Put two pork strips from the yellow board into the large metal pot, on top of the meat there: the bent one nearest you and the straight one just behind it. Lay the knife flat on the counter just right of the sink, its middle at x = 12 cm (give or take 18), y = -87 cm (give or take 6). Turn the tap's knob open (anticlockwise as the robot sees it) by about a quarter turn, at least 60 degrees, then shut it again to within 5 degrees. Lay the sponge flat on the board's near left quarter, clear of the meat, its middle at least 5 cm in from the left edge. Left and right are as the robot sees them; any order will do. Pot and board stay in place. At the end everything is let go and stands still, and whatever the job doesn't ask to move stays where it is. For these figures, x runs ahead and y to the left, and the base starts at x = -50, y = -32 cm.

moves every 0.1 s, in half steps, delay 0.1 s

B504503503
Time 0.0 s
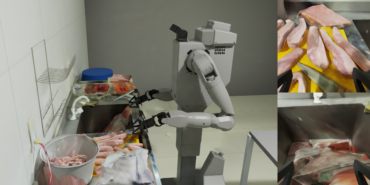C520 R480715764408539492492502600089e638701772 L487711645407535493492499600089e645702662 E500555

B508506503
B511509504
B514512505
B515513505
B515513505
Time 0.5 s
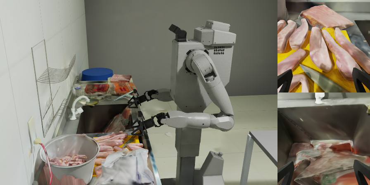C520 R476715761408539491491502600089e635701770 L485711642407535492491499600089e644702661 E500555

B515513505
B515513505
B515513504
B515513504
B515513505
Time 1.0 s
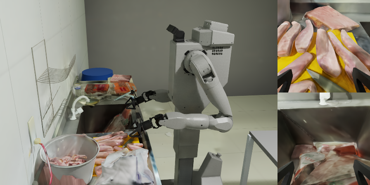C520 R472715755408539490490502599089e630701767 L482711636407535491489499599089e640702657 E500555

B515513505
B515512505
B515512505
B515512505
B515513505
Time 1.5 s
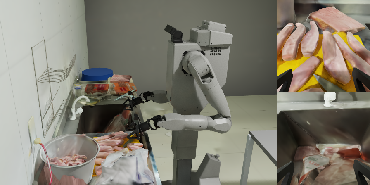C520 R467715749409539488488502599089e625701763 L479711630407535489488499599089e636702653 E500555

B515513505
B515513504
B515513504
B515513505
B515513505
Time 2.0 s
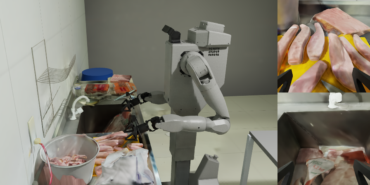C520 R462715743409539487487502599089e620701759 L476711625407535488487499599089e633702650 E500555

B511510503
B507507502
B504504501
hold
hold
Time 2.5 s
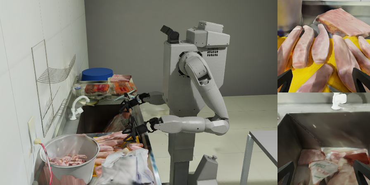C520 R460715740409539487486502599089e618701757 L474711622407535488486499599089e631702647 E500555

hold
hold
L501502496497510492473
L503504492497518481473
L503500478492526473485
L500494474488532470500
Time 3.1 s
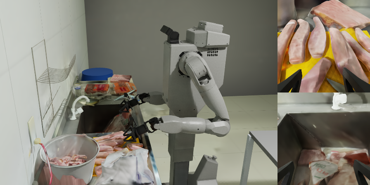C520 R460715740409539487486502599089e617701757 L476714621412547497497501600060e630702637 E500555

L499494478488536470500
L501498476488536468500e457482343
L501500476488534468500e453472342
L502500474488534468500e448464341
L502500474489534466500e443424286
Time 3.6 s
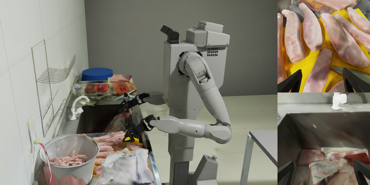C520 R460715740409539487486502599089e617701757 L476713618425565514522504597061e623699610 E500555

L503502476489534466500e431380246
L507504477489538462500e417346230
L510508469486540458500e398316219
L511506461484542455500e384292221
L512506457484542453500e374280232
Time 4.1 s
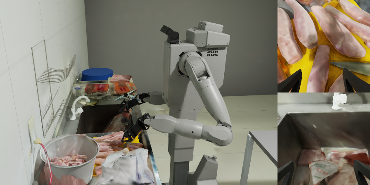C520 R460715740409539487486502599089e617701757 L475713619435572523536503593061e616689585 E500555

L515506454484536457500e387300270
L515506450485528464500e404320307
L515504448484522468500e419344341
L513504447486516474500e437368374
L511502453489512480500e453396406
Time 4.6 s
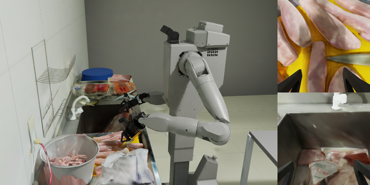C520 R460715740409539487486502599089e617701757 L476714618448580529548500588061e607674566 E500555

L506498460490506486500e468426437
L500496470493502493500e483456465
L498496486
hold
hold
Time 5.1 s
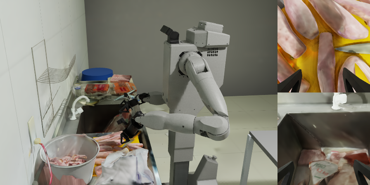C520 R460715740409539487486502599089e617701757 L477714613453585526551501586061e601664556 E500555

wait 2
L495526509500502500495
L485550518500502500495
L481560520
L476546515501502504500e468502498
L481536507e470486486
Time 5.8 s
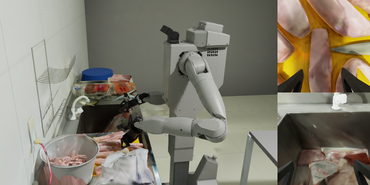C520 R460715740409539487486502599089e617701757 L476726618455585528552499585056e599668558 E500555

L485528492
L482524485
L490532497
L495520503500500500492e486496496
L498506502500500498492e489490492
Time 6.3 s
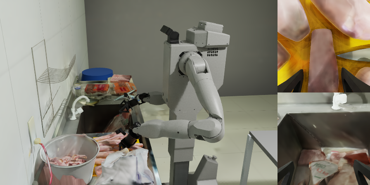C520 R460715740409539487486502599089e617701757 L473733616453584527552502585052e596667558 E500555

L504500503500500498485
L501500496498500500485
L500500498500500500485
L500500498500500500485
L500500500500500500492
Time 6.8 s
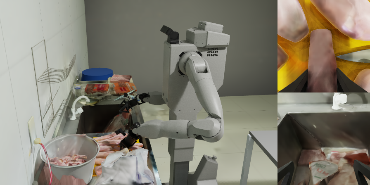C520 R460715740409539487486502599089e617701757 L473733617454584527552501585039e595667557 E500555

L500498500500500500492
L500500500500500500492
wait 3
L500466500
L500432500
L489390494501500504490
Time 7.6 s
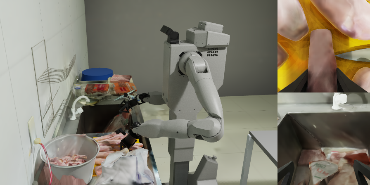C520 R460715740409539487486502599089e617701757 L475729617456586527552499585039e594664555 E500555

L479370489501498508490e486432458
L458370472501494508490e472432458
L441374457499494508490
L419380446499490510490
L416390448501488508490
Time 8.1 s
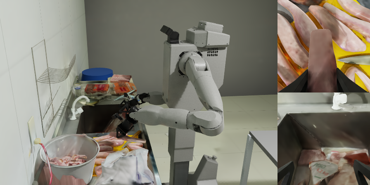C520 R460715740409539487486502599089e617701757 L465699610450583527548500588039e589653549 E500555

L419406446501488506490e441440474
L414408437499490506490e437428471
L398402419497488506490e431428474
L384394405497486508490e424426477
L370398391499484506490e416424482
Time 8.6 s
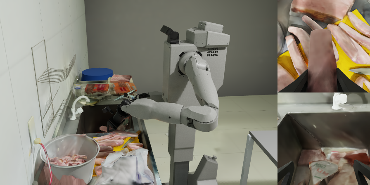C520 R460715740409539487486502599089e617701757 L453689603449582525543500590039e580646546 E500555

L356400375499482504490e405422485
L339406354499480504490e392424491
L322410333498478502490e379422497
L301418308498478502490e362424505
L284422288496476499490e342430516
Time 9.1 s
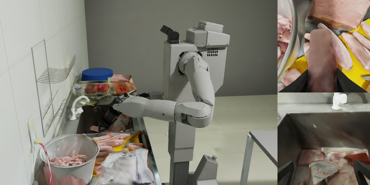C520 R460715740409539487486502599089e617701757 L442685593449583523539499592039e571641545 E500555

L266428269496476499490e322434529
L252434253494474497490e300434542
L244442240494474497490e282434556
L235448230492474497490e263432574
L249480244492476497490e268444582
